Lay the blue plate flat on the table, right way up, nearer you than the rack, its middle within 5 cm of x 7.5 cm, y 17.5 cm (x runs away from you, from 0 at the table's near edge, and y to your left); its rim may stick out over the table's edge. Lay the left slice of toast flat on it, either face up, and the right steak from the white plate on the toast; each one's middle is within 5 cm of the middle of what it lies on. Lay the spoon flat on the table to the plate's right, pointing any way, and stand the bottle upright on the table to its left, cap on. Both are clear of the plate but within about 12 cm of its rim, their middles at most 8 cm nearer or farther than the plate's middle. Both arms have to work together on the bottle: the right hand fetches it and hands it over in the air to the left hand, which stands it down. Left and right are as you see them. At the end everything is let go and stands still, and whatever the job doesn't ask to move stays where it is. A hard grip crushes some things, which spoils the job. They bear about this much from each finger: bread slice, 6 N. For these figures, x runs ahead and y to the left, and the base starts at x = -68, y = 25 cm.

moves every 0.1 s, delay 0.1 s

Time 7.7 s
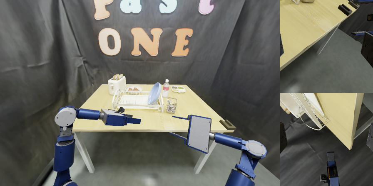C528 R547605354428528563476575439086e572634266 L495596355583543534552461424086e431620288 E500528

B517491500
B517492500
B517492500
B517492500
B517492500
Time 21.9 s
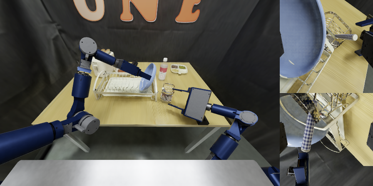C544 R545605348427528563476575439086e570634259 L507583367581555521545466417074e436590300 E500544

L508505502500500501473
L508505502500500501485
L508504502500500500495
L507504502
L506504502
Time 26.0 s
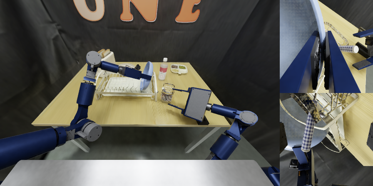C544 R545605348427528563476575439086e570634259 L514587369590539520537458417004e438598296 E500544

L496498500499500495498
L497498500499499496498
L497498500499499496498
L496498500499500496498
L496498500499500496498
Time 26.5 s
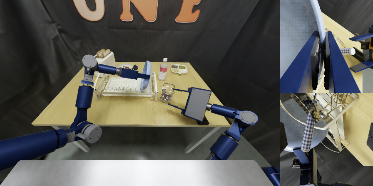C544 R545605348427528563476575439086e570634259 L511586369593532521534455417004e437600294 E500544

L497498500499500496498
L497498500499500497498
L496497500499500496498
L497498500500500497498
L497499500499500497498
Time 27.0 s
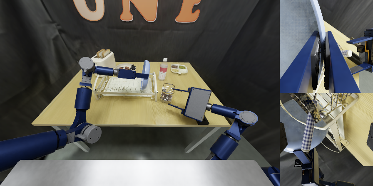C544 R545605348427528563476575439086e570634259 L509585369594526520531453417004e436602293 E500544

L497498500499500496498
L496498500499500496498
L498498499
L500499499
hold
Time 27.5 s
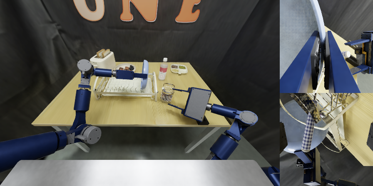C544 R545605348427528563476575439086e570634259 L508584370596521520528451418004e436604292 E500544

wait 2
L497498500499500497498
L494497500499500494498
L491496500499499491498
L488495500499499488498
L490495500499500489498
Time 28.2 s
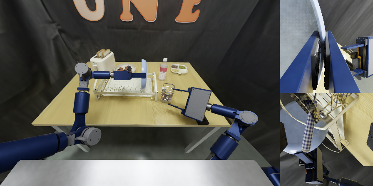C544 R544605348427528563476575439086e570634259 L504582370597508521522447418004e435606290 E500544

L492494500499500491498
L496494500499500494498
L501494500499500496498
L503495500
L505495500
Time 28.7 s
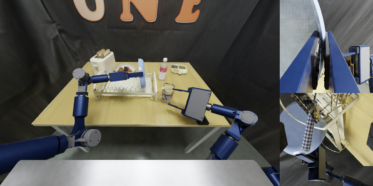C544 R544605348427528563476575439086e570634259 L502581370598499521517443419004e435608289 E500544

L505494500
L504493499
L504491499500500501498
L505490500500500502498
L506489500500500504498
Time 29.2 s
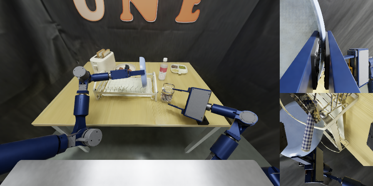C544 R544605348427528563476575439086e570634259 L504577370598500522518443420004e437606290 E500544

L508488500501500506498
L507489499501501506498
L506491499500501505498
L506491500500500504498
L503494500
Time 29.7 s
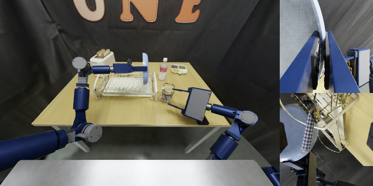C544 R544605348427528563476575439086e570634259 L508572370597509521523446419004e437602293 E500544

L501498500
hold
hold
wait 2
L499499499502500501498e499500501
L498498496507501504498e494500503
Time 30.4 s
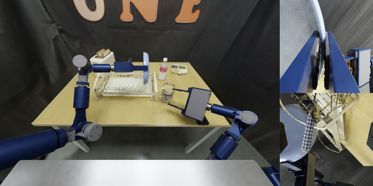C544 R544605348427528563476575439086e570634259 L508571370597511521523447419004e437600294 E500544

L496497492514504508498e488499507
L494497488520506511498e482498510
L493497484526507514498e477498511
L492502480530510517498e473497513
L491508476532513519498e469494514
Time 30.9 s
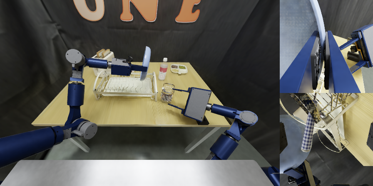C544 R545605348427528563476575439086e570634259 L506569363596523517520485403004e428599298 E500544

L489514473534515522498e465493514
L486521470534518524498e463491513
L482529468533521525498e461489512
L477536468532523525498e460488510
L471541468529525526498e461487508
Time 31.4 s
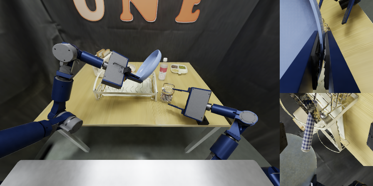C544 R545605348427528563476576439086e570634259 L497582345581558508471552420004e407594305 E500544

L465545469525526526498e462484506
L460546470522526525498e463484504
L457544472518526524498e465484502
L456540475513525522498e469483501
L456535477510522520498e473485499
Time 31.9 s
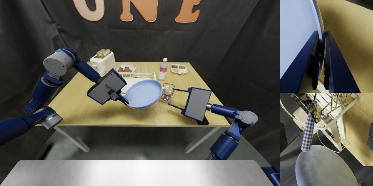C544 R545605348427528563476576439086e570634259 L476606328550587503417548472004e389586307 E500544

L459530480507519517498e477488498
L466523484504515513498e481490498
L474516488502511510498e487492498
L484509493501506506498e493495499
L494503498e497498499
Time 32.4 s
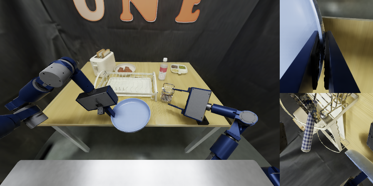C544 R545605348427528563476576439086e570634259 L461617321530595499405530498004e380581307 E500544

L499500500
hold
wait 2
L500503503
L500507506
L500508506e508517497
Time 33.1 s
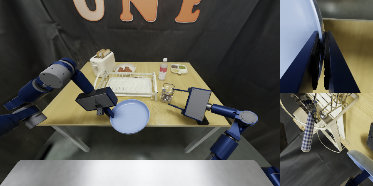C544 R545605348427528563476576439086e570634259 L460618321529596500404529500004e380582306 E500544

L501507506e510519497
L501508505
L500507505
L500506505
L501505505e506510498
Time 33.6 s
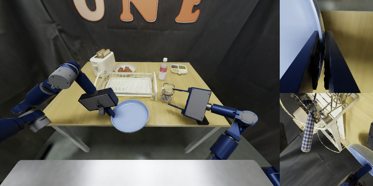C544 R545605348427528563476576439086e570634259 L460622324529596499404529499004e382587305 E500544

L501503502e507510498
L501503501
L500504503
L500504503
L500503502
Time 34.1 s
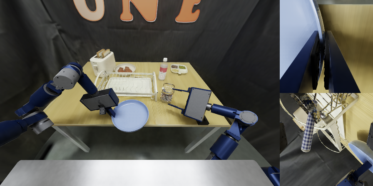C544 R545605348427528563476576439086e570634259 L460624326528596499404528499004e383590305 E500544

L500503502e504508498
L500504502e505509497
L501504502
L500503502
L500503502
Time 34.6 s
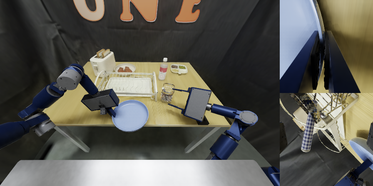C544 R545605348427528563476576439086e570634259 L460626327528596499404528499004e384592304 E500544

L500503502
L500503502
L500504502
L501504501
L501502501
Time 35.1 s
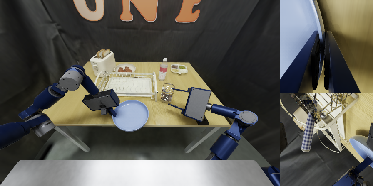C544 R545605348427528563476576439086e570634259 L460628328529596500404529499004e385593304 E500544

Le503505498
Le503505498
hold
hold
hold
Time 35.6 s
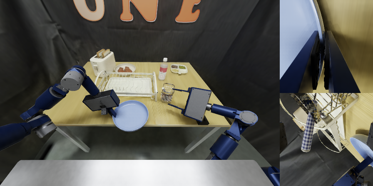C544 R545605348427528563476576439086e570634259 L460629328528596499404528499004e385594303 E500544

L500500500500500500527
L499500500500500500527
L499500500500500500509
L500499500
L498493500
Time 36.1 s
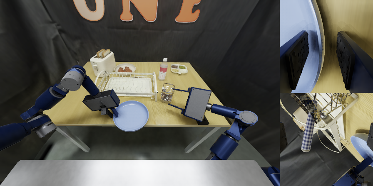C544 R545605348427528563476576439086e570634259 L460629328529596499404529499030e385594303 E500544

L496488500
L498492500
L498492500
L496488500
L495487500
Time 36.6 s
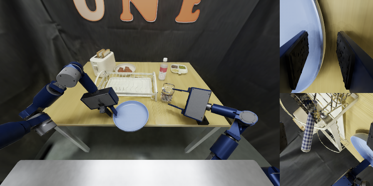C544 R545605348427528563476576439086e570634259 L459623328529596499404529499030e385592304 E500544

L497491500
L497492500
L497490500
L498494500
hold
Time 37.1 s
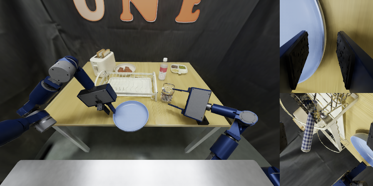C544 R545605348427528563476576439086e570634259 L458619328529596499404529500030e385589305 E500544

hold
hold
R499498501499501501500e501500501
R497491502497503504500e500499501
R494484503495506507500e499499502
R493481504494507509500e498499501
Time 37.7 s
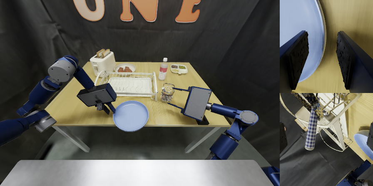C544 R543602348429526565468570437086e570634260 L457619328529596499404529499030e385589306 E500544

R493482503495506508500e499499501
R495488501497504505500e499499501
R498495500e499500500
hold
hold
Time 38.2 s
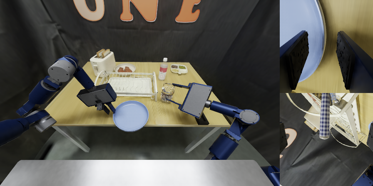C544 R541597349431524568459564435086e570633260 L457619328529596499404529499030e385589306 E500544

hold
hold
R498501504500500500460
R495502507500500500460
R493502508500500500469
R493502508500500500481
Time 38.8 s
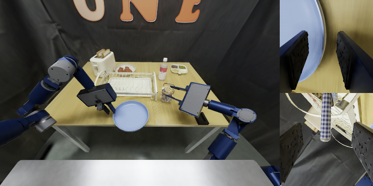C544 R540597351431524568458564435045e569633260 L457619328529596499404529499030e385589305 E500544

R494502508500500500493
R494501507
R494501506
R496501505
R497501504
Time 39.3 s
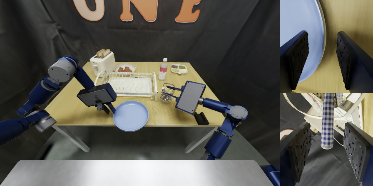C544 R537598355431524568458564435034e567632261 L457619328529596499404529499030e385589306 E500544

R496501504
R496501504
R497501504
R497501504
R497501503
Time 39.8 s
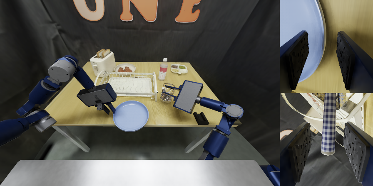C544 R535599357431524568458564435034e565632261 L457619328529596499404529499030e385589306 E500544

R497500503
R497500503
R498501502
R498501502
R498500503
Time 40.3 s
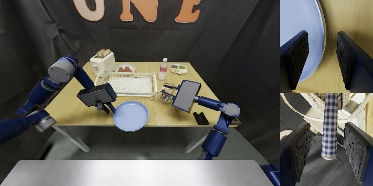C544 R533599358431524568458564435034e565631261 L457619328529596499404529499030e385589306 E500544

R498500503
R498501502
R497501502
R497501503
R498501503
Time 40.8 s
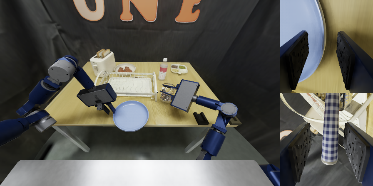C544 R532600360431524568458564435034e564631261 L457619328529596499404529499030e385589306 E500544

R499500501
hold
R500499500500500500467
R499500500500500501467
R500500500500500500487
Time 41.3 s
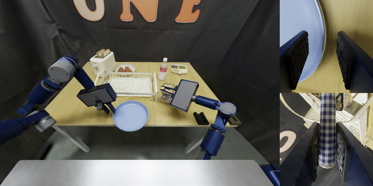C544 R532599360431524568458564436014e563631261 L457619328529596499404529499030e385589306 E500544

R500500500500500500487
R500500500500500500487
hold
R498496499
R497493497
R497490496
R496488495
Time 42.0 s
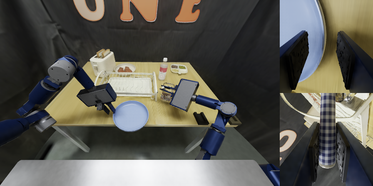C544 R531598360431524568458564435014e563630262 L457619328529596499404529499030e385589306 E500544

R496488495
R497491496
R497490496
R497488496
R497487496
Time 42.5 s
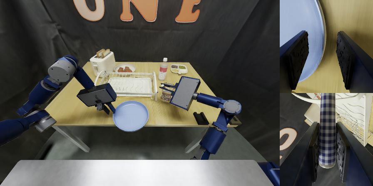C544 R529591357431524568458564435014e561628265 L457619328529596499404529499030e385589306 E500544

R496487495
R497491497
R498491498
R498488497
R498486497
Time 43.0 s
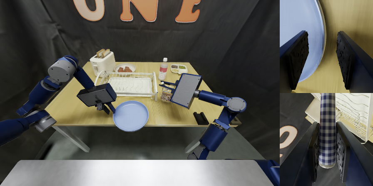C544 R528586355431524568458564435014e560626268 L457619328529596499404529499030e385589305 E500544

R498486498
R498489498
R499489498
R499487498
R498486498
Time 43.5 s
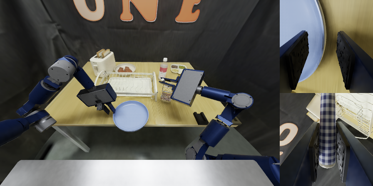C544 R527580354431524568458564435014e559623273 L457619328529596499404529499030e385589305 E500544

R498486498
R499488498
R499489498
R499494499
hold
